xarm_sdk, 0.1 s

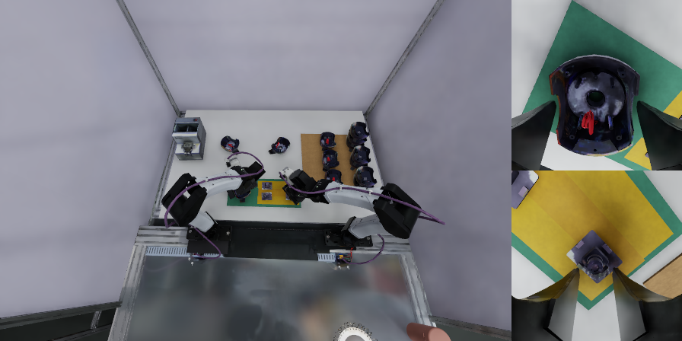R 184 -76 34, 37 38 -85, 72 -69 1, 36. L 211 177 35, 42 27 -87, 51 -86 -2, 87. Camera -182 57 966, 47 5 -88, 4 -100 -3
right.set_servo_cartesian([184.4, -75.6, 33.9, 179.4, -31.8, 46.7])
right.set_gripper_position(353)
left.set_servo_cartesian([210.8, 176.8, 35.1, -178.7, -29.9, 29.8])
left.set_gripper_position(841)

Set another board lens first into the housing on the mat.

right.set_servo_cartesian([191.6, -66.5, 38.8, 179.8, -32.8, 46.5])
right.set_gripper_position(348)
left.set_gripper_position(850)
